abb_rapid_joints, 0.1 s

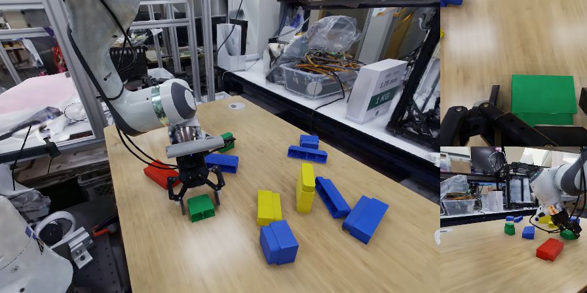R joints -3 15 13 -144 -49 129 -23, 371 -39 19, -17 -59 -79, -96 27 1, 87. Camera 214 -398 474, 44 71 -55, 83 -55 -4
MoveAbsJ [-3.3,14.9,13.4,-144.3,-49.4,128.5,-23.0], vmax, fine, tool0;
g_MoveTo 87.0;

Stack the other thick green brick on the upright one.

MoveAbsJ [-2.9,14.9,13.1,-144.3,-49.4,128.6,-22.9], vmax, fine, tool0;
g_MoveTo 87.6;
